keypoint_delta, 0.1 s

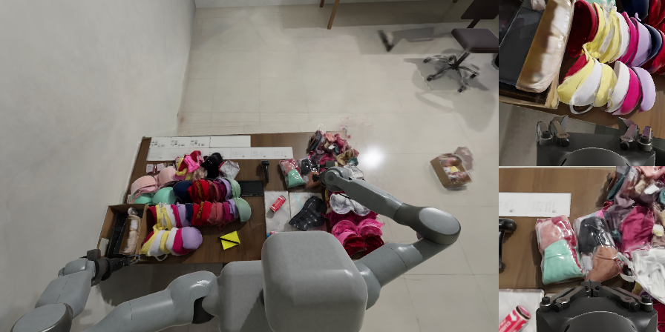R 357 1104 508, -1 91 42, 100 0 4, 0. L -543 1088 91, 20 94 29, 94 -27 20, 76. Camera 1326, -1 88 47, 100 1 0

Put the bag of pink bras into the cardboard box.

R500500500 L553514482530470517539506498
